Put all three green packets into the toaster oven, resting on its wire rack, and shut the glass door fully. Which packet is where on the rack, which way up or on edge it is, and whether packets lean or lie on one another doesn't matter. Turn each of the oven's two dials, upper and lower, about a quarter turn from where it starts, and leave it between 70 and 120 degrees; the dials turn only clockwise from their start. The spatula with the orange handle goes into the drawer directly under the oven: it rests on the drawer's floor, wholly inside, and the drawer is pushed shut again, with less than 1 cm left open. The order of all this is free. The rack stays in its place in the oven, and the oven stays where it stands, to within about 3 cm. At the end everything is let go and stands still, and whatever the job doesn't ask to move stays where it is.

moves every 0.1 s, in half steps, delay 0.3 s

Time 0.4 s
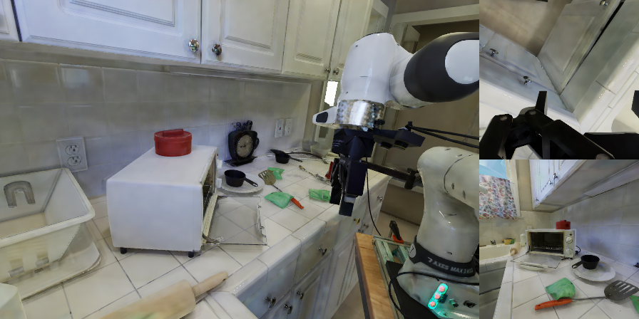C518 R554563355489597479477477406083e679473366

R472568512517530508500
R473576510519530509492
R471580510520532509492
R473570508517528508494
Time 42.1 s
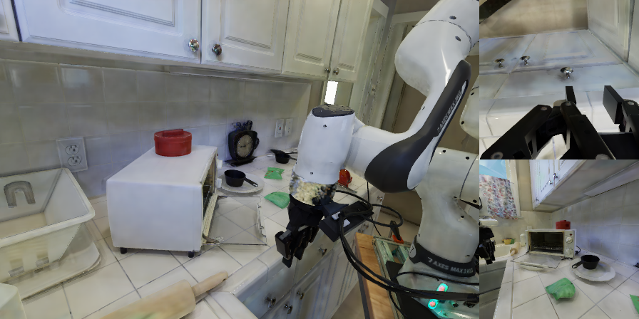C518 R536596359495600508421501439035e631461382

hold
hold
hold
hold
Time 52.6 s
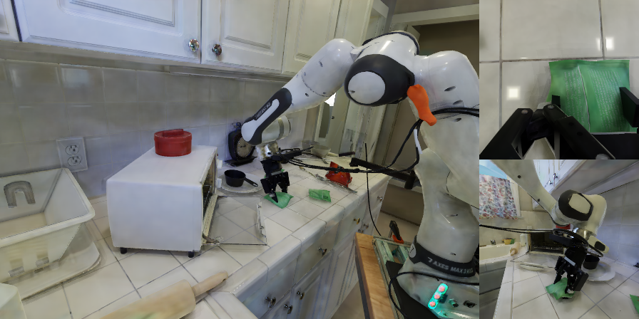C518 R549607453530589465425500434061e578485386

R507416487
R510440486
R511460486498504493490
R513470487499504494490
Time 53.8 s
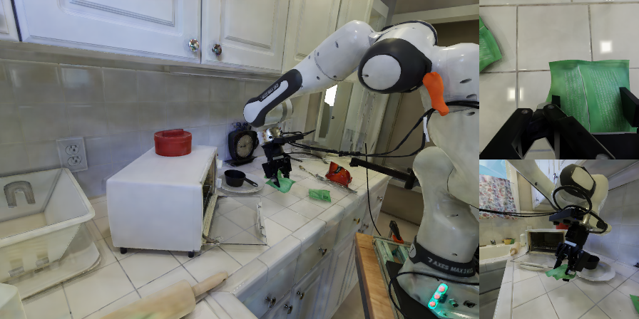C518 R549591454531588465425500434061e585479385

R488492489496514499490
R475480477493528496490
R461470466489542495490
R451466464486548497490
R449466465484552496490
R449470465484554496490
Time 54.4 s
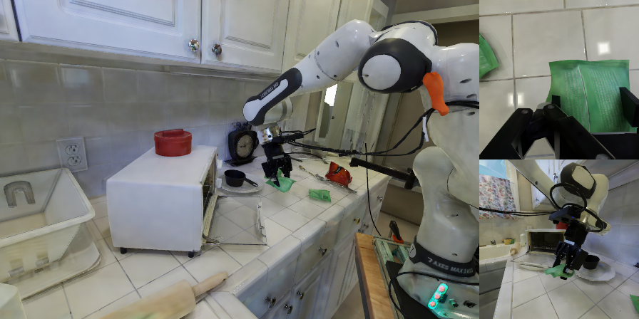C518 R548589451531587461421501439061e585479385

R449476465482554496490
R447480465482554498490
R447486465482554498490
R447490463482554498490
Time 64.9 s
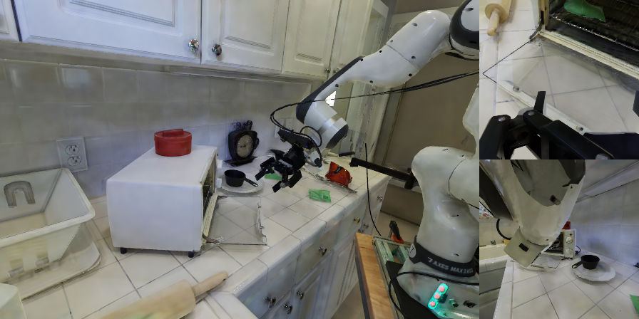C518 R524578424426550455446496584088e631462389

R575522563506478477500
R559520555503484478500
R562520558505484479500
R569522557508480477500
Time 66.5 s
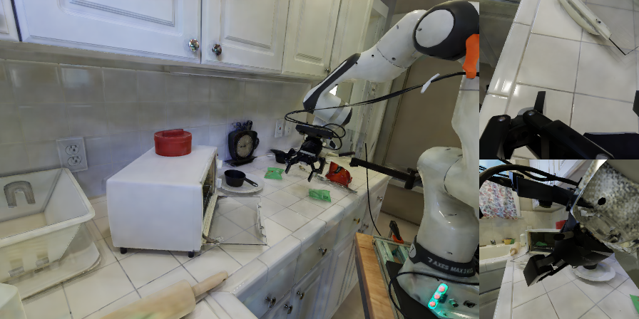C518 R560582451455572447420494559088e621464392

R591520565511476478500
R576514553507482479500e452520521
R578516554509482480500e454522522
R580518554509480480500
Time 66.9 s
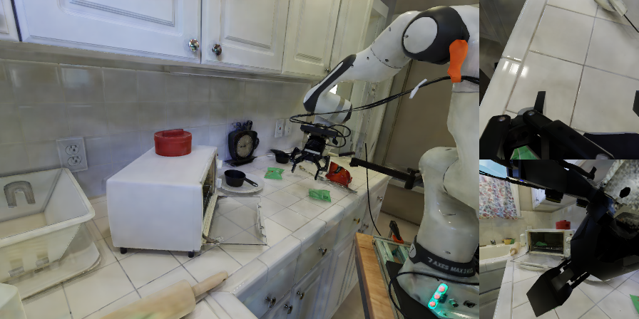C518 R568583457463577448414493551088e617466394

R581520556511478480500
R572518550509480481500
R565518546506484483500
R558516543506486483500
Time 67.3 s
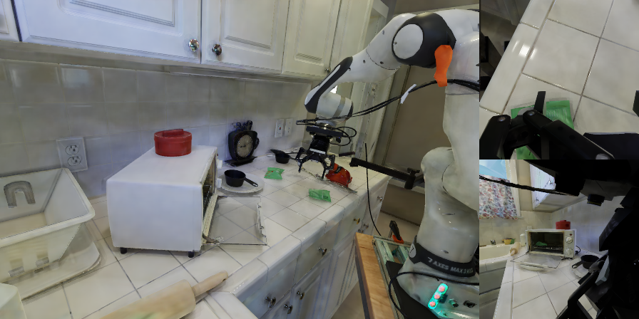C518 R579585465471582451409494542088e613467396

R554516540506486483500
R549514536504488482500
R544512533504490484500
R538510532504492484500
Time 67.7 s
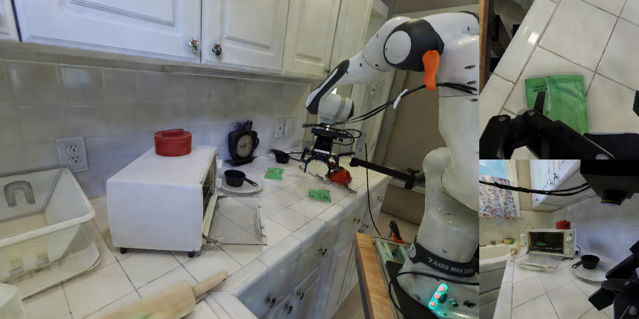C518 R585587469476585453407494536088e611469398

R536510529504492484500
R536510529504494484500
R537510527504494484500
R533508526503494486500
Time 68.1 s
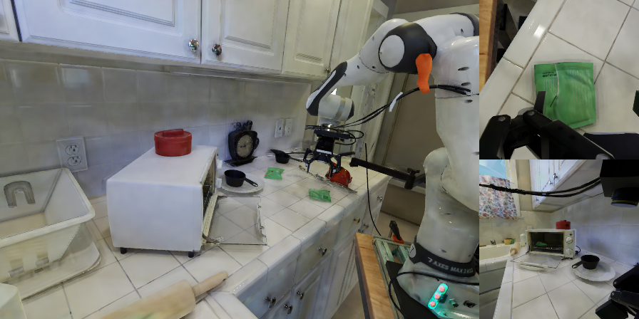C518 R589588472479586454405494532088e609470399

R529506523501496486500
R524506520501498488500
R523504518501498488500
R521504517501498488500
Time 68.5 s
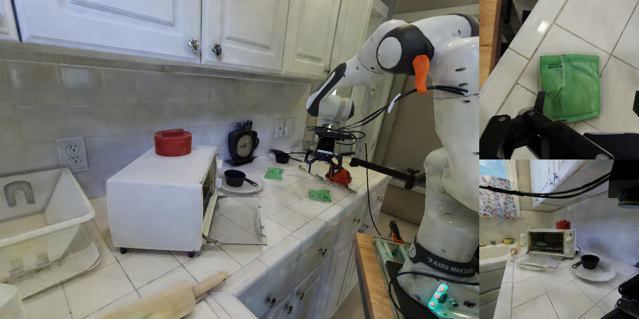C518 R591589473481587455405495530088e608470399

R519504515499498487500
R515504514499498487500
R510504509498500491500
R506502501498500493500e495504505
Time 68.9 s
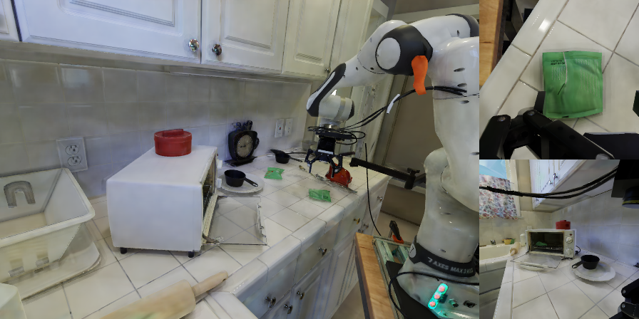C518 R593589475483588456404496529088e607471400

R503498497
R499494496
R497492495
R497492497
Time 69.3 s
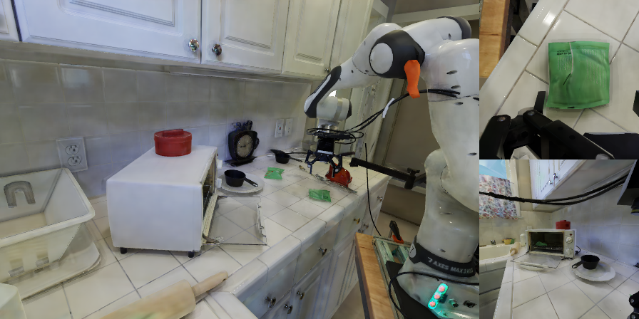C518 R594591476488589456404501527088e605472401

R497494497
R497496495
R497496495
R497496495
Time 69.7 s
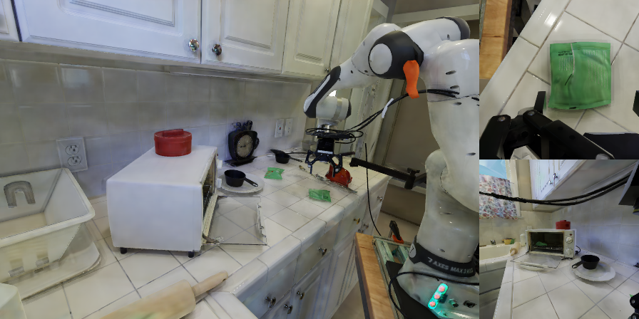C518 R594590476488588455404501528088e605472401

R497496495
R497498495
R499500496
R499502496
R501504496
R500504498
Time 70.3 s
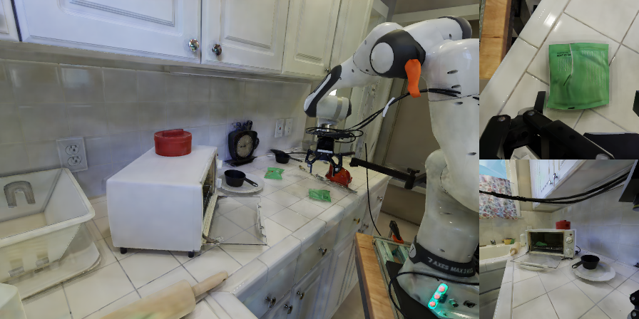C518 R594589476487588455404500528088e606472401

hold
hold
hold
hold
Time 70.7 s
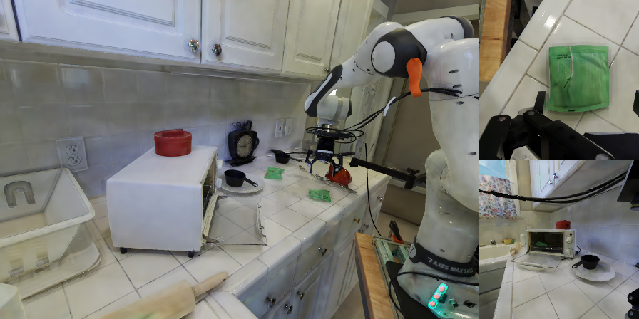C518 R594589476487588455404500528088e606472401

R496520489502502500500
R493540476502504500500
R490562465502506500500
R483576459502508500500
R482578465501508502500
R484574472502506500500
R489564485
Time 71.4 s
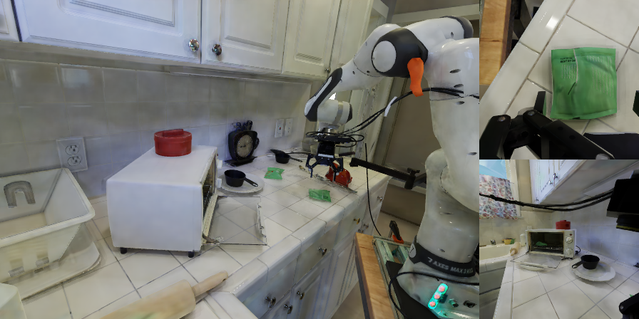C518 R594595472487588454404501529088e606472401

R495556495
R499542504
R502532509
R505524512
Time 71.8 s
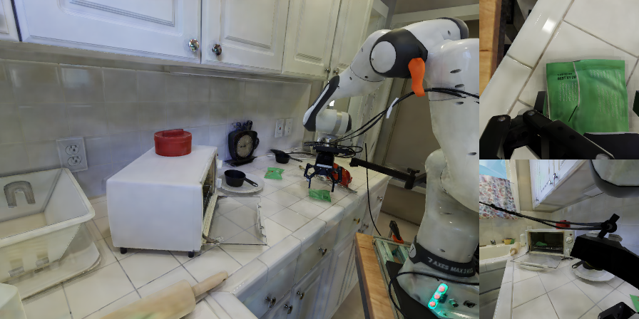C518 R591603467485588454405501532088e604472401

R505518514
R505516514503498503460
R504516511503498503460
R503516513503498503460
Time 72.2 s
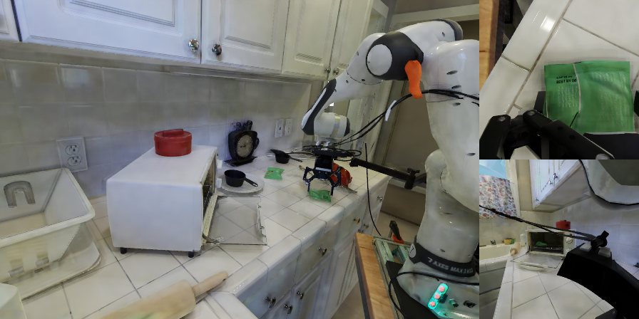C518 R591606466486588454405502532088e603473401

R505514512502498500460
R504510507502500499460
R505510505502500499460
R505510505500500498460
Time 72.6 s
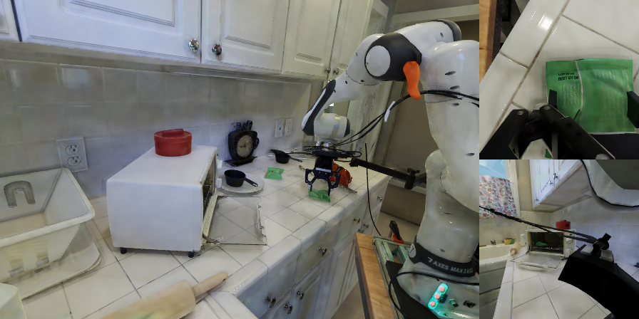C518 R591607466484588455405500532065e602474401

R505510505500500498460
R505488505
R505468505
R505440505
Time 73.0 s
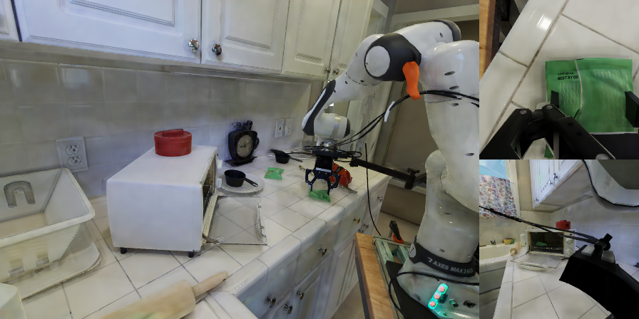C518 R591607467484588455405499532063e602474401

R503414503
R497402495
R494400490e588454466
R493424486
R495448485
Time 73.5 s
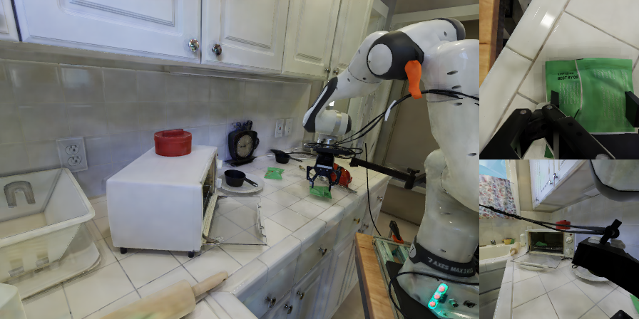C518 R592602469486589457405500531063e604472400

R498466483
R502478484
R504484482
R504484482
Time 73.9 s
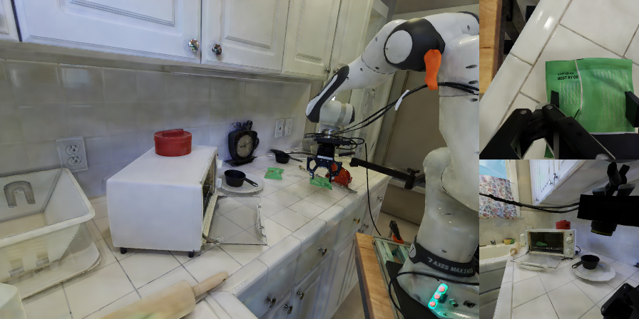C518 R591594469484589457405498531063e611468397

R501484486
R500486492
R497492495
R499496498
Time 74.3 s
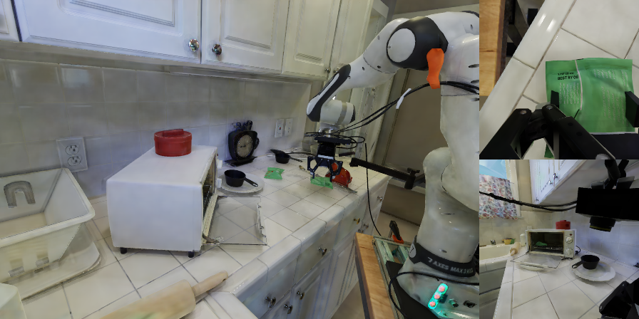C518 R592593468485589456405500532063e612468397

hold
hold
hold
hold
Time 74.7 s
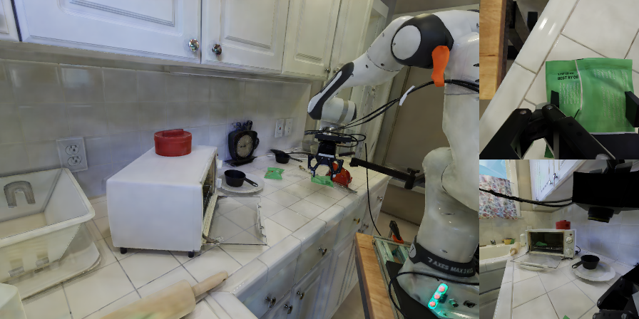C518 R591591467484588455405500532063e614467396

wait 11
R476490490498510501490
R450478476493520504490
R446476475493520504490
R430466465489524510490
R420458454487530513490
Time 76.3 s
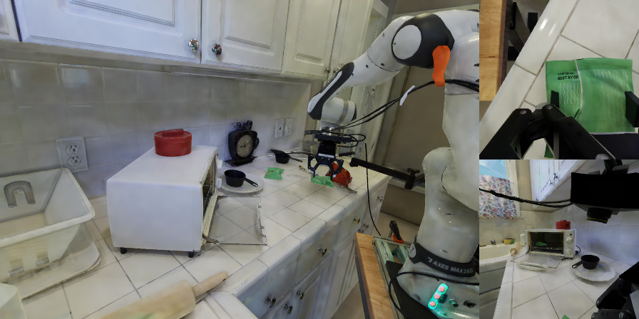C518 R591591467484588455406501534063e615467396

R416454449484532517490
R411454444481536518490
R407456441481538520490
R411460444483536519490
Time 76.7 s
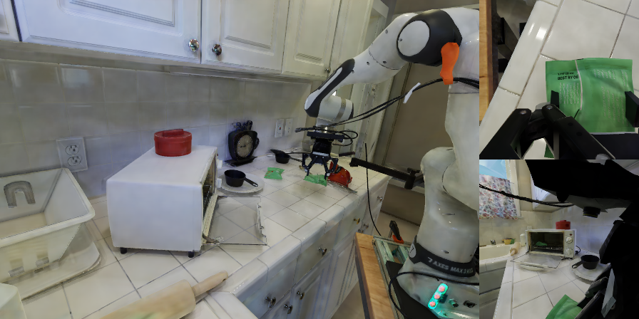C518 R582588464480587454410502544063e616466395

R409466443483536519490
R402472444485538519490
R408476447487536520490
R406482445487538520490
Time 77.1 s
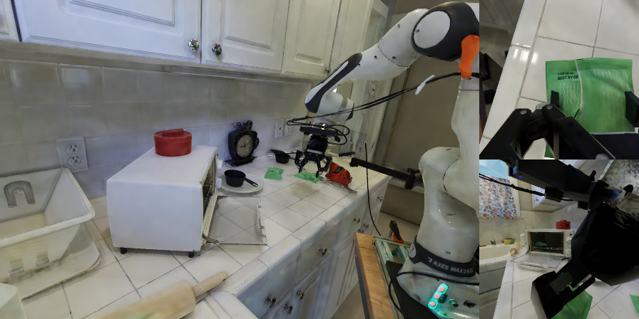C518 R571584458468582452418502558063e622464393

R406484445487538521490
R414484449487536520490
R412486448487536520490
R410484448489538520490
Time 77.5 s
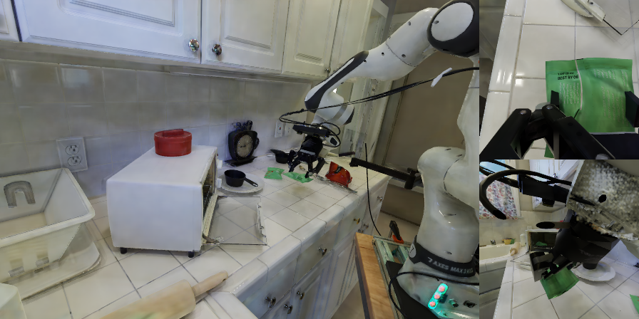C518 R558582452455576454429501571063e628463391

R415484451490536518490
R416486449489536520490
R414484449489538520490
R423486453491536519490
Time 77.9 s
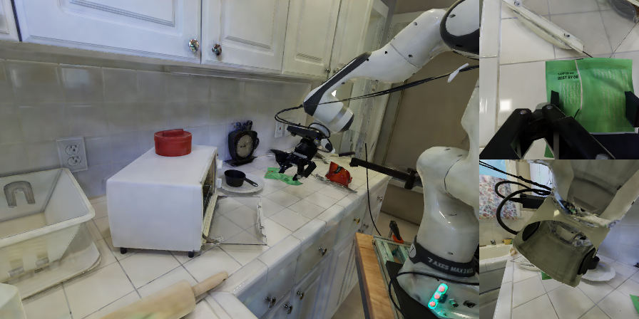C518 R545582445442570459442500582063e632463390

R423486451493536519490
R421486450493536521490
R428486456495532519490
R428488456498532518490
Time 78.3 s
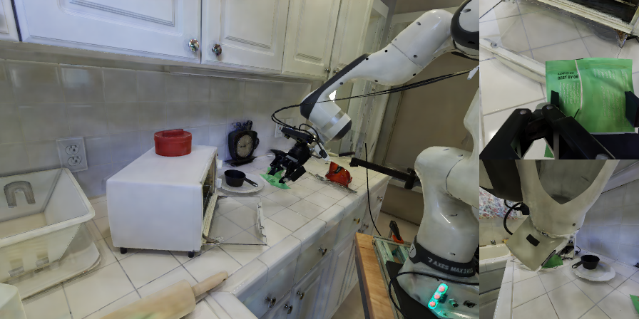C518 R533582439430564467457500591063e633462389

R426490458498534518490
R431492461498532516490
R429496460499530514490
R426502466501530515490
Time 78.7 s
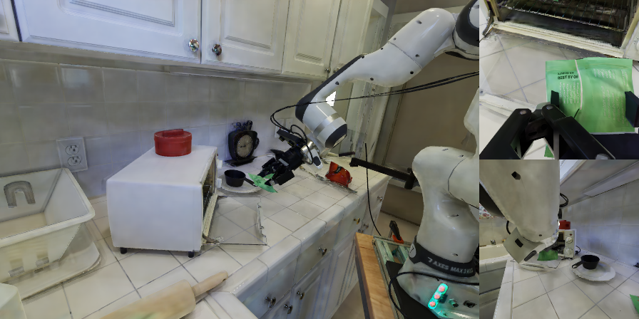C518 R520580433420555478474500596063e631462388

R421502469501530515490
R412506479504526511490
R407508486504522511490
R399508492504518511490
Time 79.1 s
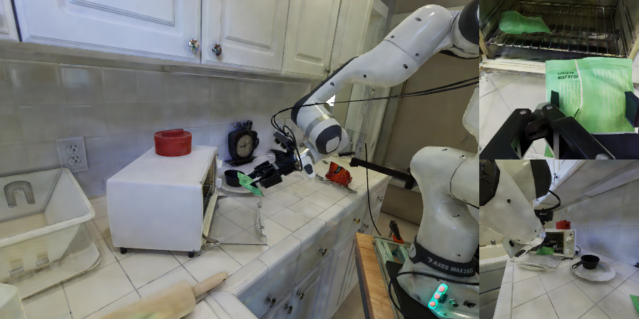C518 R509578426412546490489501599063e627462386

R420510497504512507490
R419512503504508507490
R414512508504506507490
R403510510504504511490
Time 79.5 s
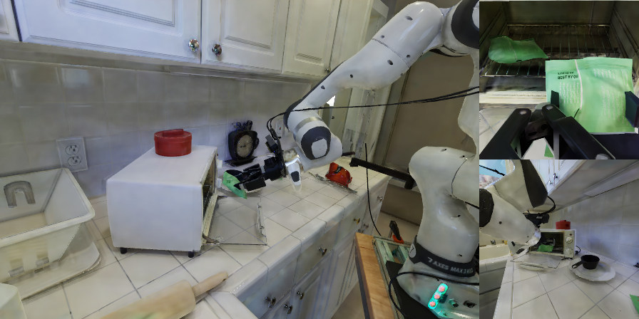C518 R497578422408540500500501600063e617463382

R420512508502504507490
R416518507501502504490
R414518506499502504490
R412514506499502506490e425538486
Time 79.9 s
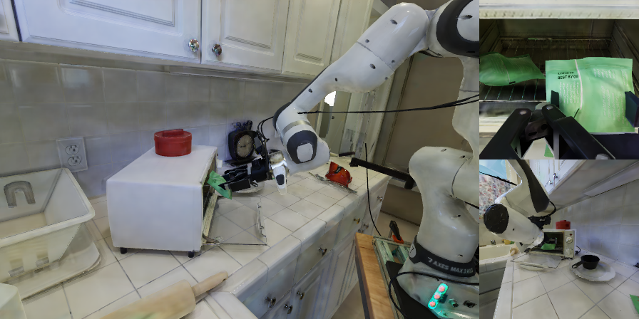C518 R485578423407536502502500600063e606466378

R424514507497504505490e436534491
R435516507497504503490
R446514512498504501490
R454512514498504501490
